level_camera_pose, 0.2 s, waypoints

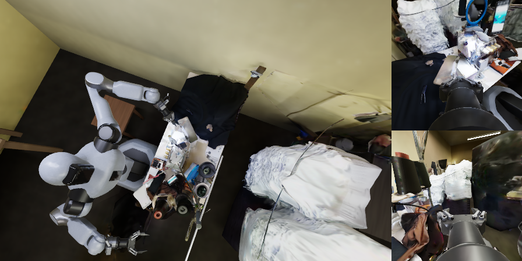R -304 1307 -470, 95 29 -9, -10 2 -100, 90. L -158 1422 306, 46 68 -57, -78 0 -63, 0. Camera 1549, 0 98 18, 100 0 0
R424827133595529491490502400090 L461855326546568443422500437000

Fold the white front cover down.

L456855320546568443422500437000
